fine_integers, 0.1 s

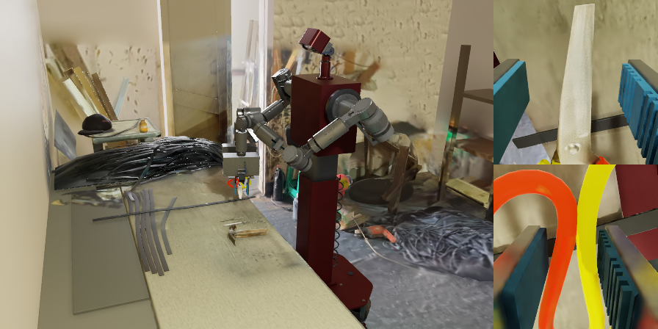R 342 -94 83, 1 -1 -100, -96 26 -1, 24. L 379 34 90, -2 -9 -100, 97 -26 0, 45. Camera 952 1677 842, -32 -88 -34, -94 34 0
34201,-9391,8256,19048,-24981,136,2442,37872,3436,8954,24440,18699,-1150,4545

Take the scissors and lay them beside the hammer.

34236,-9384,9086,19031,-24944,127,0,37820,3610,8753,24467,18694,-1167,3786
